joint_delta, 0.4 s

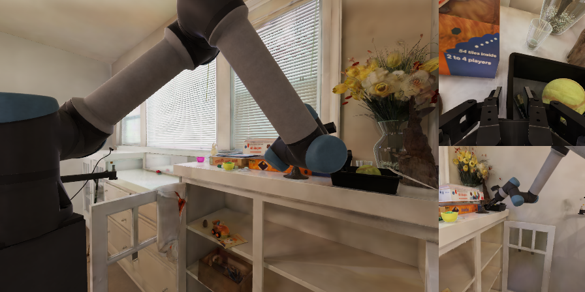R joints -236 -40 93 -192 -70 -36, 625 -548 42, 67 -40 -62, -31 -92 25, 30. Camera -119 -448 148, 90 44 -3, 44 -90 -1

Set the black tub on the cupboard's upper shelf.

R502502500500500501501
